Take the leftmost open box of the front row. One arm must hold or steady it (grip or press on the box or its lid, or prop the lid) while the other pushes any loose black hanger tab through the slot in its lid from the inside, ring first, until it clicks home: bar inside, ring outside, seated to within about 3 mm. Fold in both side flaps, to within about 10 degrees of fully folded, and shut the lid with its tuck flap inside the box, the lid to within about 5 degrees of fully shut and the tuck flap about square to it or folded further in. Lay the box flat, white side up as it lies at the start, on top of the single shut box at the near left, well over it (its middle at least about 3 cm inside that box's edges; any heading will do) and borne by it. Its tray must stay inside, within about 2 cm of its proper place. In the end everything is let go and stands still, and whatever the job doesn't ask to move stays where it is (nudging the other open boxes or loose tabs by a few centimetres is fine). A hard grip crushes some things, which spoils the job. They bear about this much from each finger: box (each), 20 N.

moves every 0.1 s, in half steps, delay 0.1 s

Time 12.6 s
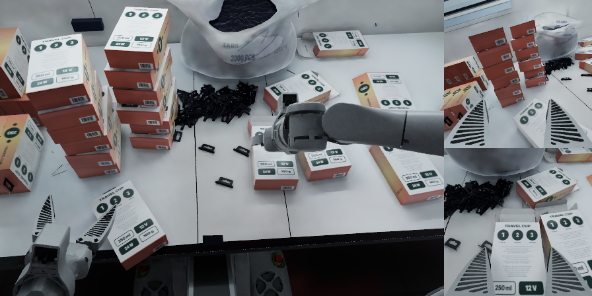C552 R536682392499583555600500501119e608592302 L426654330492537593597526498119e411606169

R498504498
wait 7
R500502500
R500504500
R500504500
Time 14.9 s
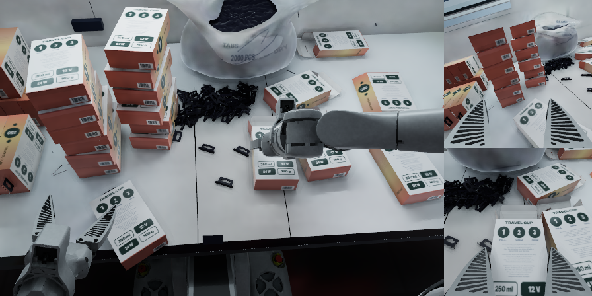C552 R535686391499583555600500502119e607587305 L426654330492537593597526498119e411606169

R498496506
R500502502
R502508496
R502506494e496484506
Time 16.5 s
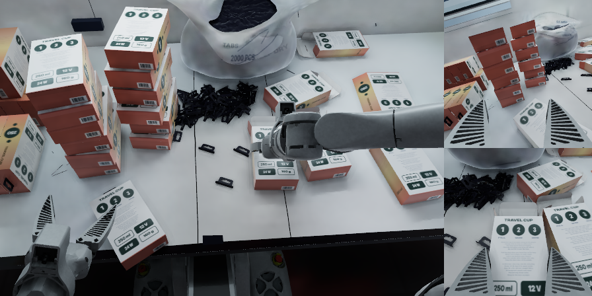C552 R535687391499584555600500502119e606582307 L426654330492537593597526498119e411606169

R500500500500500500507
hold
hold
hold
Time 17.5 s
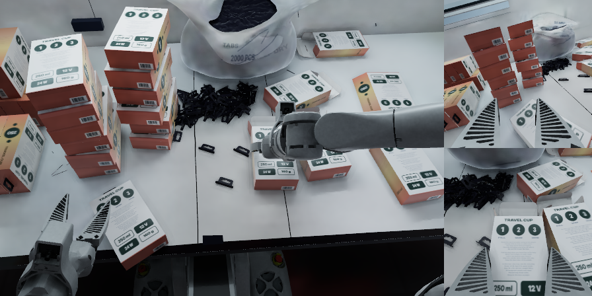C552 R535687391499584555600500501118e605582307 L428654331495538593597524496074e410609171

R500488500e493468509 L522506520498508496500
R498480504 L522504520498506496500
R496472506 L524508520498506496500
R498470502 L524506520498508496500
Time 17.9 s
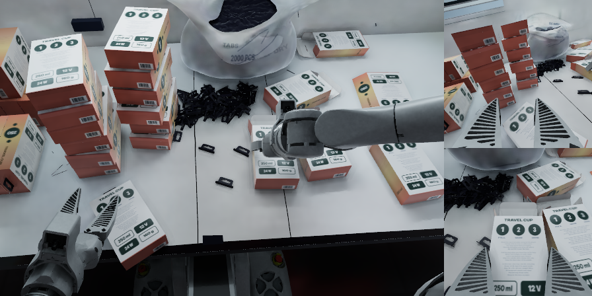C552 R535685391499584555600500501118e605577307 L432656335500539592597521491070e408614175

R500466502e498462502 L524506520499508494500
R500476502e494462505 L513502513
R495468512 L513504513500504498500
R495466508 L519508516498506496500e482518527
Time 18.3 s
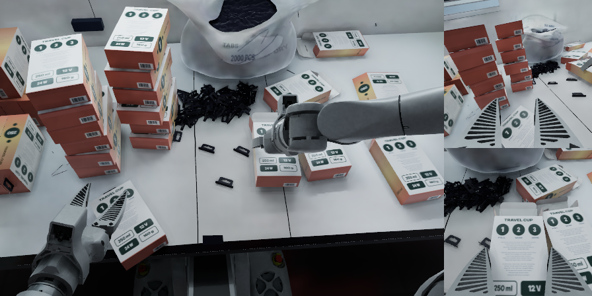C552 R536681391500584554600500501118e605572307 L436656338505539592597518487070e407619179

R498466502 L524508520496508496500e479522530
R498478500e494466503 L509502515
R496478500e492460501 L511502515500504498500
R494468503502494500500 L519506516498506496500
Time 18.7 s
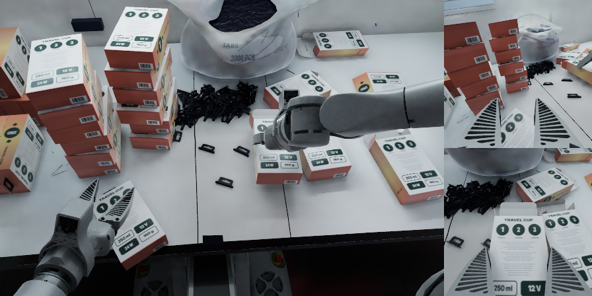C552 R536677390500584554600500501118e605568307 L440657341509540591597516483070e404623184

R494466503502492500500 L523508518498508496500
R497478492500488500500 L524506520498508496500
R493484487500484500500e507470485 L524508520498508496500
R493486485502482498500e507468485 L524506520498508496500
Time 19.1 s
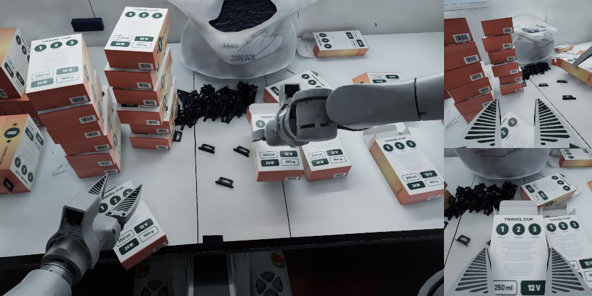C552 R535673389496584554600500507116e606564305 L444659345515541590597513478070e403627188

R489482487504478498500 L524506520499506494500
R488490479502474500500 L524506520499506494500
R490494477500474500500 L522506520498508496500e483512533
R500500500500500500500 L500500500500500500500
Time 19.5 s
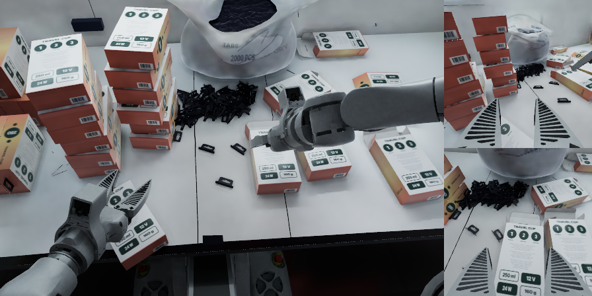C552 R533672385487584553597500523115e608560301 L449660349521541589596509474070e402631194

R500500500500500500500 L500500500500500500500
R494502496 L506500500
L506500502
hold
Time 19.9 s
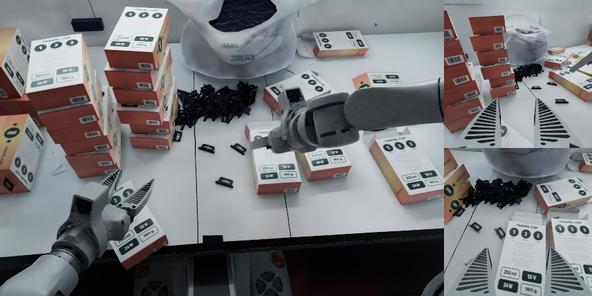C552 R532672384486584553597501525115e609560300 L449660349522541589596508473070e401631195

hold
R503512506500504500500e495508510
R510544521500518500500e479524530
R514572527502530498500e468542547
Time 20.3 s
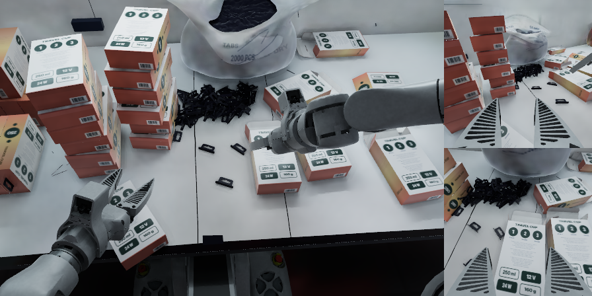C552 R533674386488584553598500522115e608561301 L449660349522541589596508473070e401631195

R511572511500526498500e470542542
R504544496496512500500e484522519
R500514498
hold
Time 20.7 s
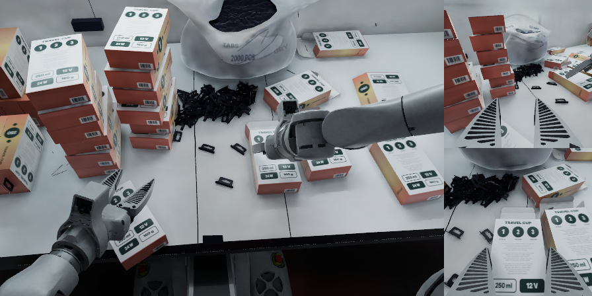C552 R535683388496584555600499509115e604566307 L449660349522541588596508473070e401631195

hold
hold
hold
hold
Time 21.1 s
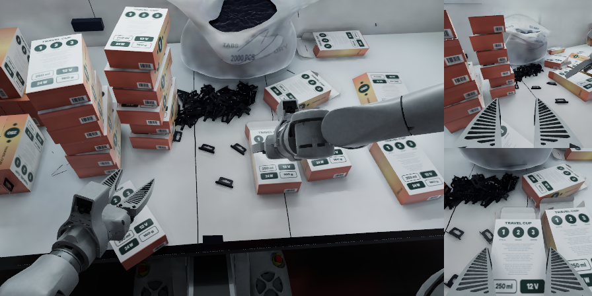C552 R535683388496584554600499509115e604567308 L450660349522541588596508473070e401631195

R500502500500500500505
R500504500500500500505
R500504500
R500504500
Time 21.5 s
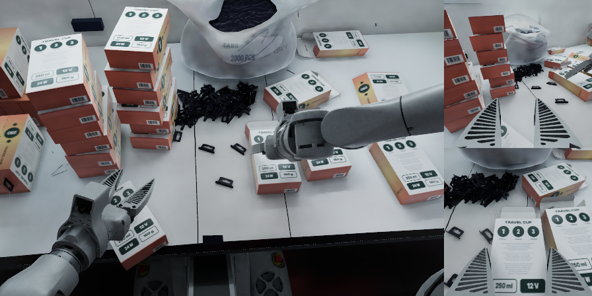C552 R535684388496584554600499509118e604567308 L450660349522541588596508473070e401631195

R500504502
R500504504e492488505
R500502504e489486507
R501500506
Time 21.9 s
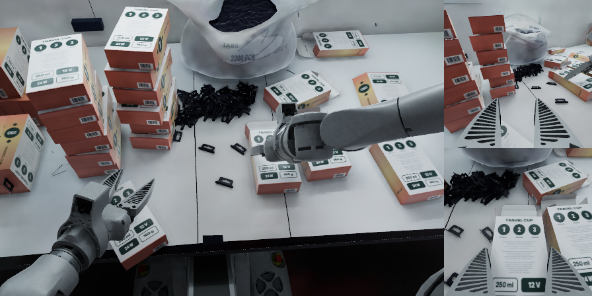C552 R535685388495584554600500509118e603566308 L450660349522541588596508473070e401631195

R502500504
R504504502
R504506500
R504506500
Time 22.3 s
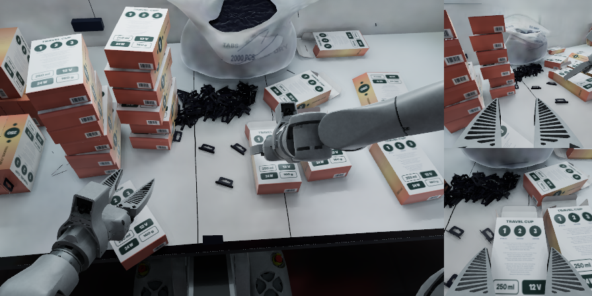C552 R534685388495584554600500509118e602566309 L450660349522541588596508473070e401631195

R504506500
R504506500e494490503
R504508500e492488505
R502504502
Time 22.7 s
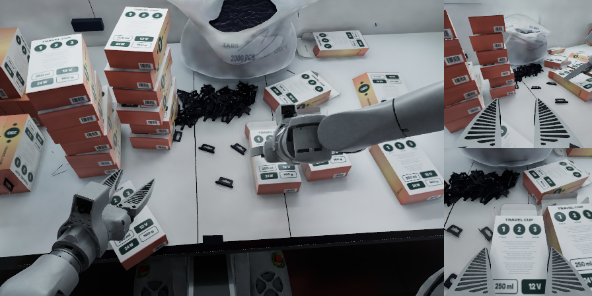C552 R535687388496584554600500509119e602565310 L450660349522541588596508473070e401631195

R502502502
R504502502
R504502502
R504502500
R504502500
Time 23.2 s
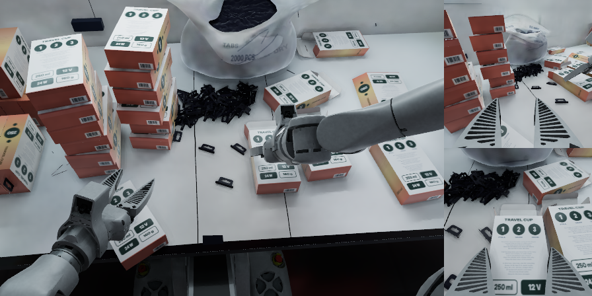C552 R535687388495584554600500509119e601565310 L450660349522541588596508473070e401631195

hold
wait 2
R502502500500500500495
R502502500500500500495
R502500500
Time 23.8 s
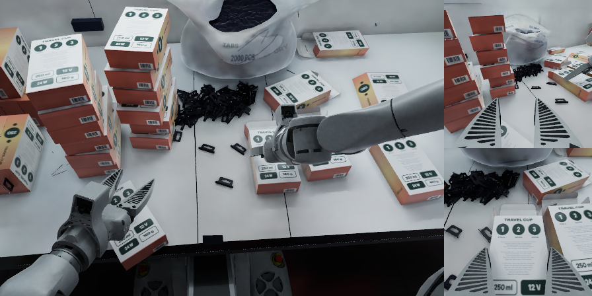C552 R535687388495584554600500509118e601565310 L450660349522541588596508473070e401631195

hold
hold
R502500500500500500507
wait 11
R500498500
R500490500
R500482500
R498474500
R496468500
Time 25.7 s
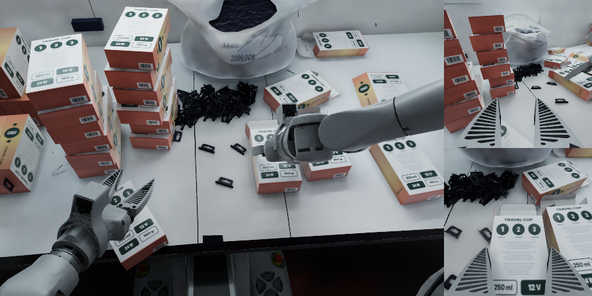C552 R535686388496584554600500509118e602564309 L450660349522541588596508473070e401631195

R496466500
R496466502
R496464502e499472494
R496464502e499470494 Le490492503
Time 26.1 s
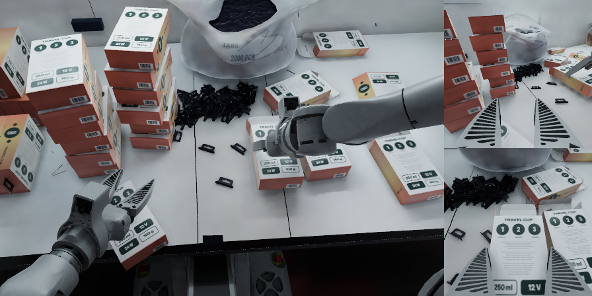C552 R536680388496584554600500508118e603560308 L450660349522541588596508473070e401631195

R492462501502496500500 Le488492503
R490464497502494500500 L494498501
R492472495 L496500502
R489476491500486500500
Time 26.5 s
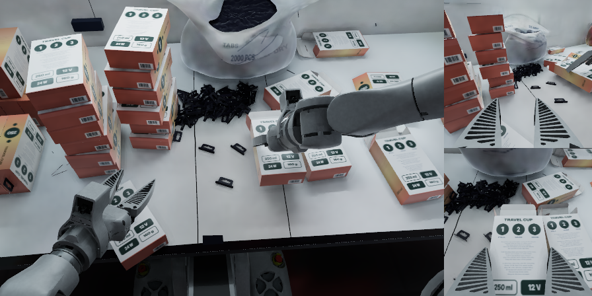C552 R535674388495584555600499510118e603556306 L450660349522542588596508472070e400630196

R487478483500478500500
R485480483502476500500 L505502508
R485486483502476502500 L515508517
R485490483502476502500e526510472 L520510522
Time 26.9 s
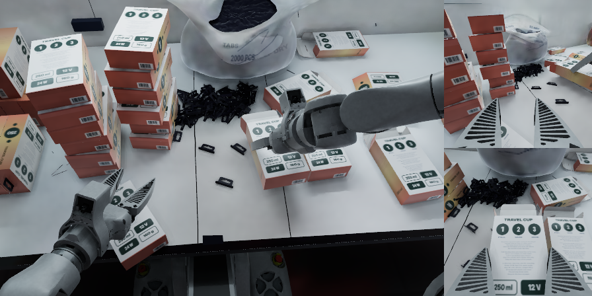C552 R534672384488584553597499523118e606554302 L451661350522541588596508473070e399631197

R489490489502484500500e522518480 L511504517500502500500
R487494487500484500500 L511504517
R483496483500476500500 L517508517
R488498479500474500500 L518510522500500498500
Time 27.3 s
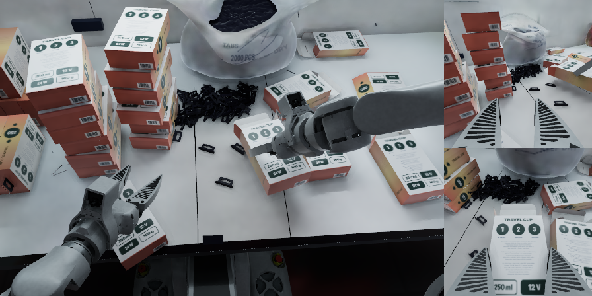C552 R532672380480584551593500537118e610556298 L454662354523541588596507472070e399634202

R493494489502484500500e520524478 L511506517
R493494491502484500500e522532478 L511504517e492508527
R490500481500478502500 L514506519500502500500e491510533
R490502477500476502500 L518508524
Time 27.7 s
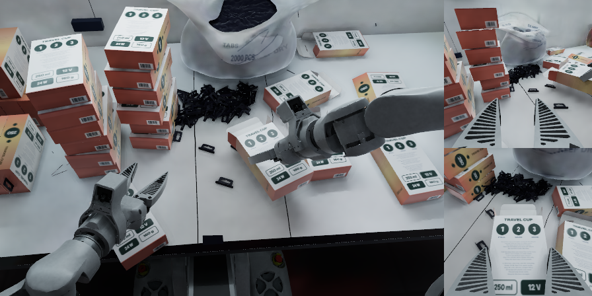C552 R530673376473584547587500550118e613559294 L456664357523541588596506472070e399637207

R495496490502484500500 L515506515
R493494489502484500500e513524485 L511506517
R491498483502478500500e516530481 L514508519498500500500
R492504477500478500500 L516508523
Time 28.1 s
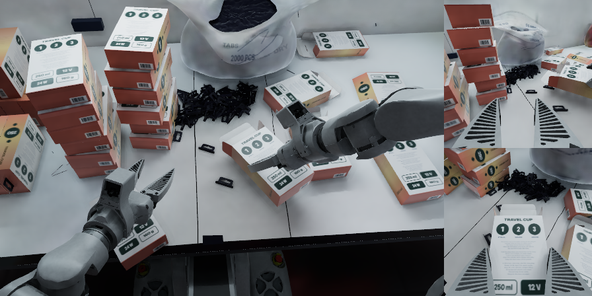C552 R529673373466584543579500562118e616561290 L460665360524541588595506471070e399639212

R495500488500486500500 L513504517
R495498490500484500500 L513504517500502498500
R493500485502478500500e509522489 L514508519
R494502481502476498500e509526487 L520508522
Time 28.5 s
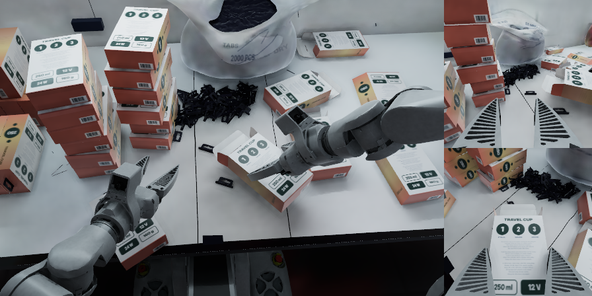C552 R527674369461584538569500572118e617563288 L462667364525542587595505470070e400642217

R493502485500486500500 L515504517
R493502485500484500500 L510504519
R491500483502478500500 L516506519
R494502481500476500500 L518506524500500498500
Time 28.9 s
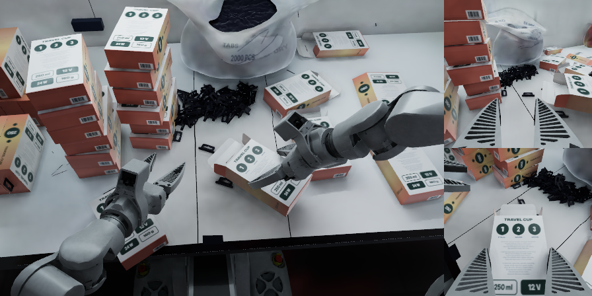C552 R526676364456584532559500581118e618567286 L466668367526542587595504470070e402644221

R493496491502484500500 L511504517
R493496493502484500500e502510496 L511504517
R489498485502478500500e502512496 L516508519
R494504479500478500500 L518508524500502500500
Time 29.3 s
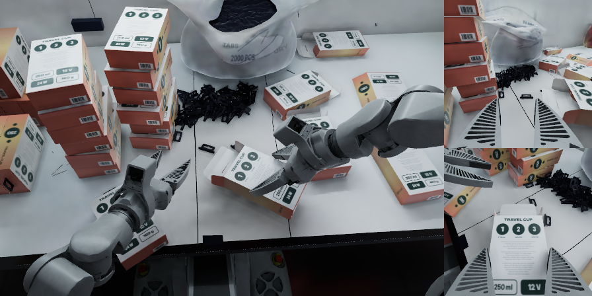C552 R525676361452584526547500588118e619567286 L469670371526542587595503469070e403646225

R495500488500484500500 L513502517
R493500487502484500500 L513502517
R491502483502478500500 L518506520500502498500
R490502479500476502500 L520506524
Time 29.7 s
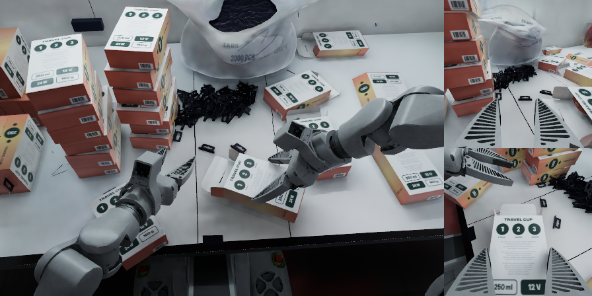C552 R524677357449584519535500594118e619568286 L472671374527542587595503469070e405648230

R493502487500484500500 L517502515
R493502487502484500500 L515502517
R492502481502478500500e500512504 L516506521
R490504477500476500500e497512508 L518506524500502498500
